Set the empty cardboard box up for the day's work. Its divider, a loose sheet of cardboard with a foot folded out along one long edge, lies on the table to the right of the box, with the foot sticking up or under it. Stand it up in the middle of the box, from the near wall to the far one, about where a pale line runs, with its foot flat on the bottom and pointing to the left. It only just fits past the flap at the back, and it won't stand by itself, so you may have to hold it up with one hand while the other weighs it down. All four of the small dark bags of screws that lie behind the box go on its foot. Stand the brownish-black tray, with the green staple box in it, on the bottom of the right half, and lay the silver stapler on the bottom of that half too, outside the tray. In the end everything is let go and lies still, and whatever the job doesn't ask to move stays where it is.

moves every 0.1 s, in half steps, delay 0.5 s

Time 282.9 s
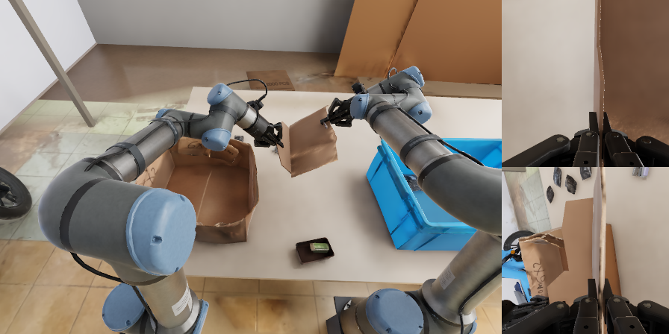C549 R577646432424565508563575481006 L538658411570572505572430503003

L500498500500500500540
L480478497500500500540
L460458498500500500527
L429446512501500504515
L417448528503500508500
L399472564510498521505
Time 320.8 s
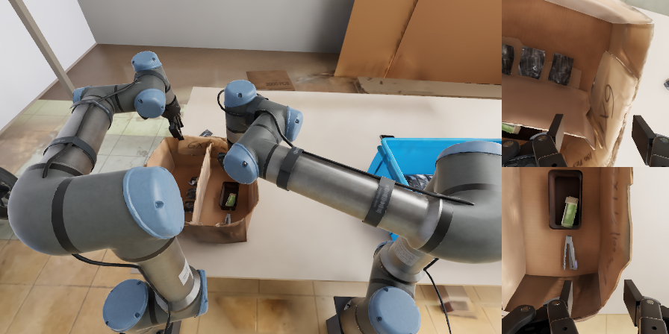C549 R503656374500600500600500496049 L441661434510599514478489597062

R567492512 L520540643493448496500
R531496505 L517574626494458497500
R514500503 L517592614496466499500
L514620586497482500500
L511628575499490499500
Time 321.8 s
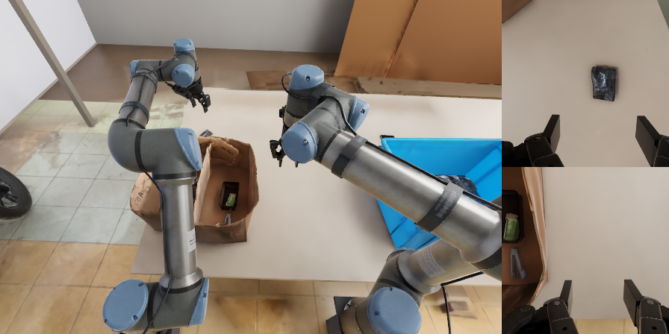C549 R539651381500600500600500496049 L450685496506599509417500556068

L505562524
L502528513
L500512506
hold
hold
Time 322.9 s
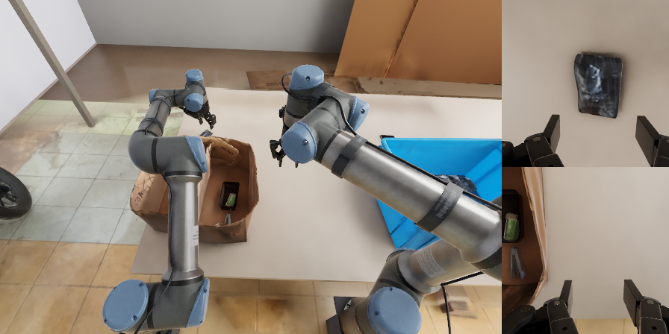C549 R539651381500600500600500497049 L451717507506599509417500555068

L499522501500500500485
L499508501500500500485
L497502500500500500475
L499500501500500500488
L499500499500500500479
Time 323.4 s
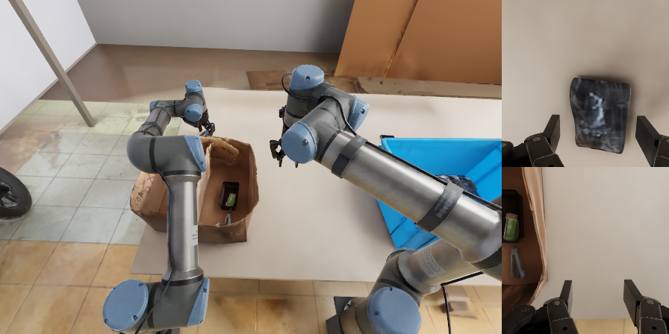C549 R539651381500600500600500497049 L449729505506599509417500555068

L500498500500500500488
L500498500500500500460
L500496500500500500460
L500496500500500500460
hold
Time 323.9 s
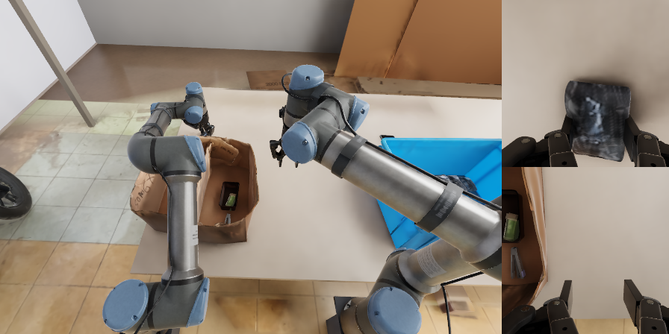C549 R539651381500600500600500497049 L449730505506599509417500555044

hold
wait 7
L499470499
L499442496
L498394484
L498370476
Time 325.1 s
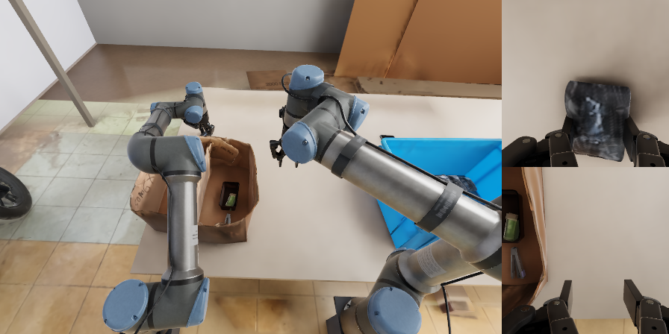C549 R539651381500600500600500497049 L449730505506599509417500555043

L497350466
L498352462
L497350458
L497350458
L494358441500506500490
L493366427497510500490
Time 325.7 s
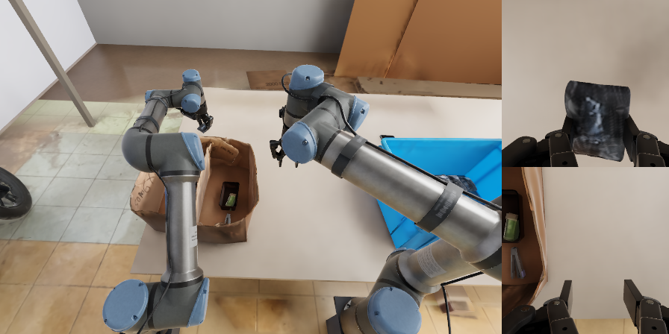C549 R539651381500600500600500497049 L449707501506599509417500555043

L489392397496520499490
L486412380496526499490
L483446357494536497490
L483466352494540497490
L481492345493544496490
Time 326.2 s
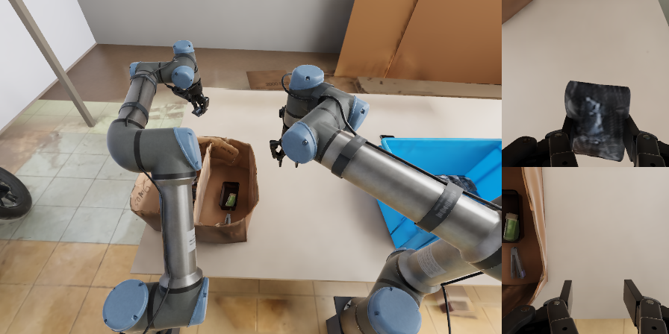C549 R539651381500600500600500497049 L448674489506599508418500558043

L480498346494544497490
L481504345494546497490
L480504346494544497490
L480504343494544497490
L480504343493544496490
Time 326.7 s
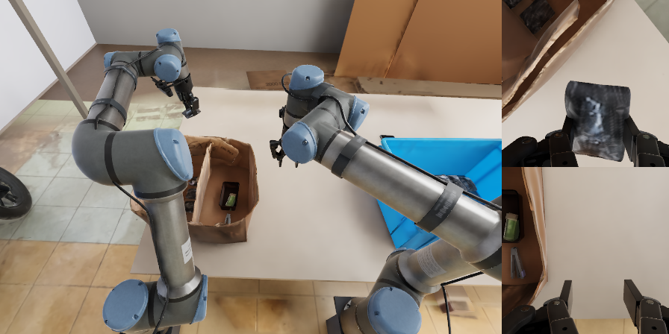C549 R539651381500600500600500497049 L445661461509600502434504575043

L480504343494546497490
L478506345494546497490
L481512345493544499490
L482518346491544497490
L488554363493536499490
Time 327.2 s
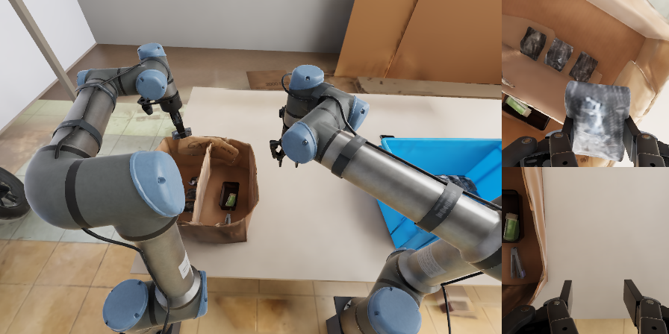C549 R539651381500600500600500497049 L441661422511599494468509594043

L496588381496530499490
L506628422499516499490
L513642449499508499490
L517654472
L518654473
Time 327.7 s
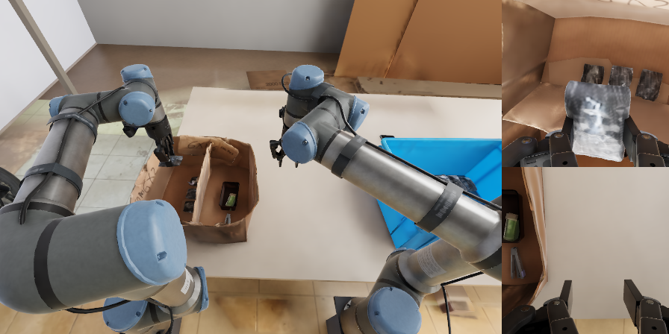C549 R539651381500600500600500497049 L437663391509599486500514599043

L518646476
L517634477
L515604481
L513582484
L513562487
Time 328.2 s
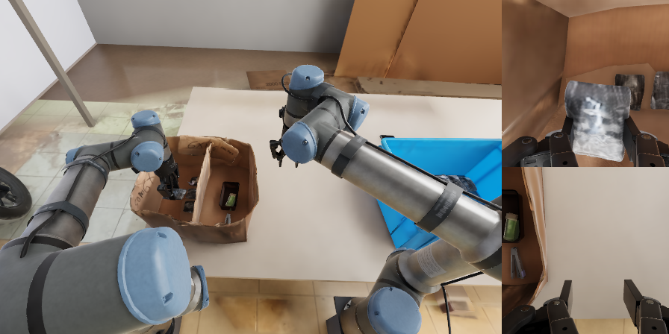C549 R539651381500600500600500497049 L439695375508598484510515598043

L511558486
L513552487
L511548489
L508530491499500499519
L504514496499500499519
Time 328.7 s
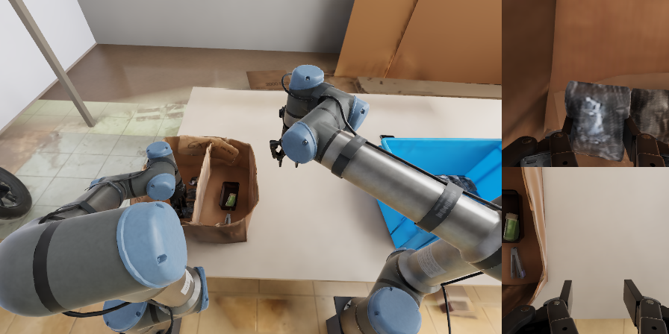C549 R539651381500600500600500497049 L442718372508598484510515598043

L503502497500500500519
L500502497500500500513
hold
L500504497
hold
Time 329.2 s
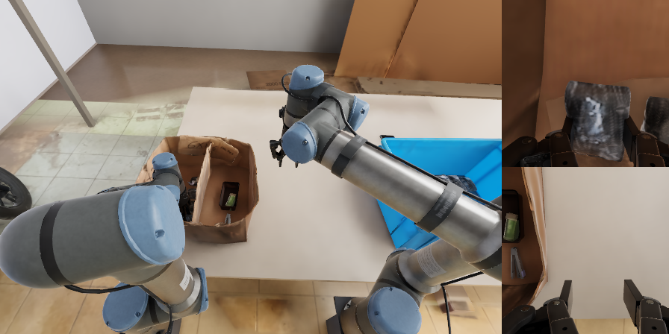C549 R539651381500600500600500497049 L444726370509598484510516598049

hold
hold
hold
L493472507
L486444511
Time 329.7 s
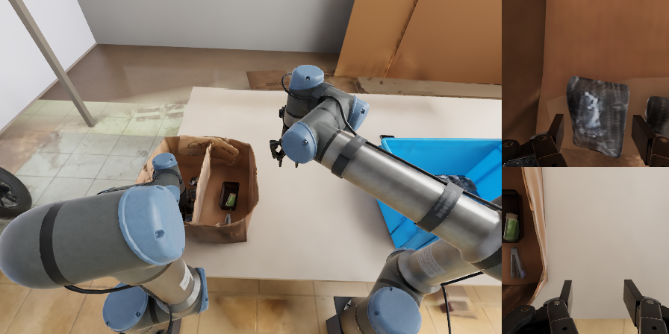C549 R539651381500600500600500497049 L444726370509598484510516598062

L479398521
L479378524
L478354529
L479350527
L479344527
L479344527
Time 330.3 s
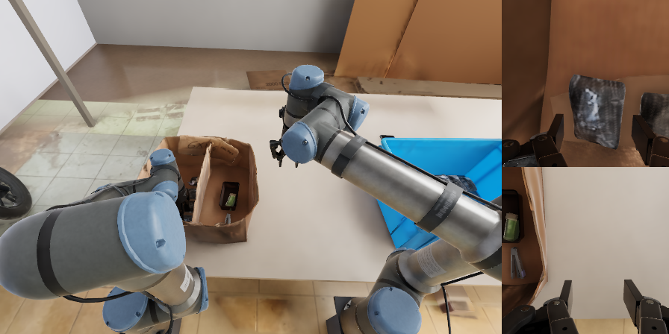C549 R539651381500600500600500497049 L443720371509598483510516598062

L479344530
L479344533506500500500
L481362543514500497500
L481380548523500497500
L486414543521500495500
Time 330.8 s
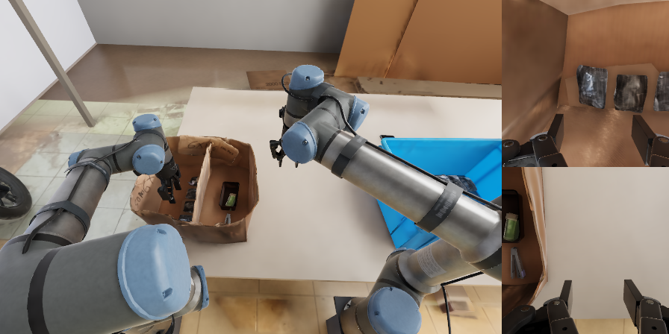C549 R539651381500600500600500497049 L438684377509598483510516598062

L491436533518500496500
L495468517510500498500
L497484509
hold
hold
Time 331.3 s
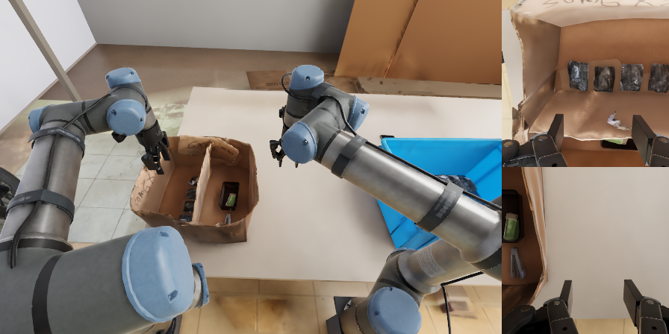C549 R539651381500600500600500497049 L434657385511599492510507599062

hold
hold
hold
hold
hold
